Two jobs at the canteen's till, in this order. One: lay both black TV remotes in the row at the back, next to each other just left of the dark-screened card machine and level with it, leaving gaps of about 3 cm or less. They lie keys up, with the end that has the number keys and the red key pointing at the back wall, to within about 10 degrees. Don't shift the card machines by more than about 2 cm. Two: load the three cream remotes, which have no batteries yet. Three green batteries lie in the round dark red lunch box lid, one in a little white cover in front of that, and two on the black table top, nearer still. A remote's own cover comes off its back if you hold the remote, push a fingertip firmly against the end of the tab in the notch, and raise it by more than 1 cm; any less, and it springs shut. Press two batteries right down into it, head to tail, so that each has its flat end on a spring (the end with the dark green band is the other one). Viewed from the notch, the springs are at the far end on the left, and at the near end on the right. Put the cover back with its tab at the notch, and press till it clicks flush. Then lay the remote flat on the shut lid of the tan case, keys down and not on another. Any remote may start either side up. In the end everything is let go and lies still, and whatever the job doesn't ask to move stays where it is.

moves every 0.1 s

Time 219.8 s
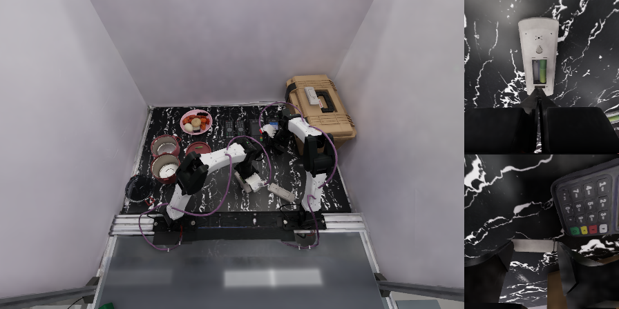C560 R566733395481598508539500592061 L514726350509598482414499450000

L496478497
L485475506500492503528
L476467517501484504528
L468466527502478504524
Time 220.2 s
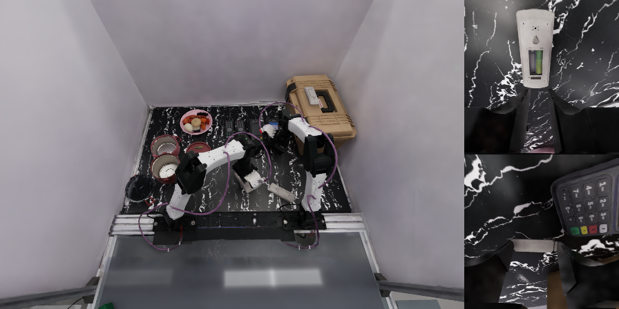C560 R566733395481598508539500592061 L511722353509598481417496444027

L462470532503475505500
L465477525503479505500
L465478525504480506500
L466478527505480505500
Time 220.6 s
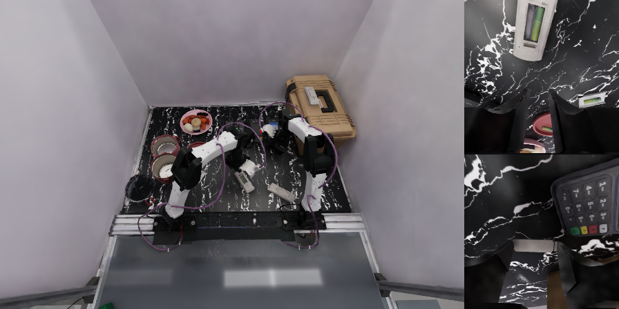C560 R566733395481598508539500592061 L501720361508598481431492428028

L469478526505481504500
L467481529506480505500
L466483530506479505500
L470485526505481505500
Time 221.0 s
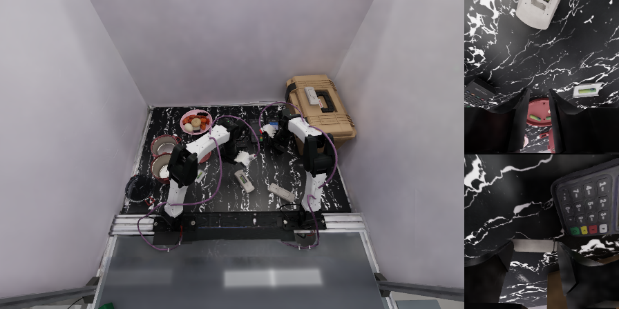C560 R566733395481598508539500592061 L492718370509598485445492417028

L467488528505480505500
L466491529504479505500
L469493526504481505500
L468495529504480506500
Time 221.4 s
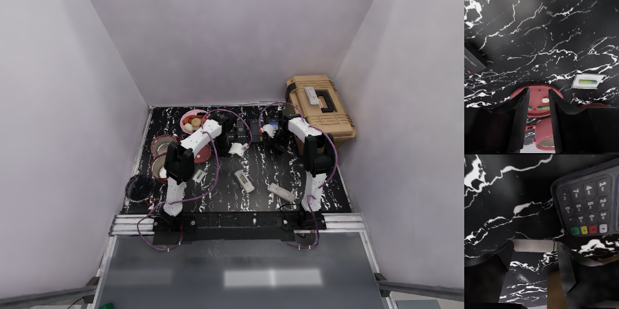C560 R566733395481598508539500592061 L483718378509599488462493408028

L467496531504479506500
L472495529505481505500
L469496529505479505500
L467497530505479505500
